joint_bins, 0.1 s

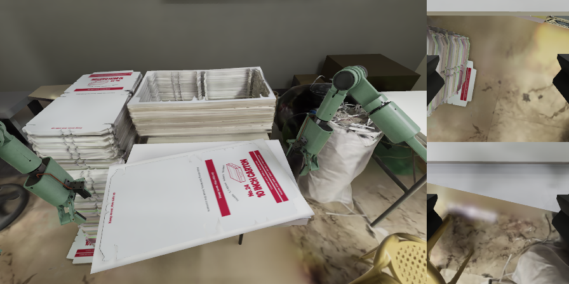R joints 158 -57 -122 -73 72 112 -63, 613 -297 73, -3 16 -99, 97 25 1, 75. L joints 58 65 -78 -123 -61 124 13, 448 406 68, 4 -17 -98, -97 -26 0, 75. Torso joints 454. Base. Head 0 42. Camera 107 -3 639, 75 1 -66, 0 -100 -2

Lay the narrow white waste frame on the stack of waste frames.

128 127 128 128 127 129 128 255 127 128 128 128 128 128 127 255 128 128 128 128 128 128
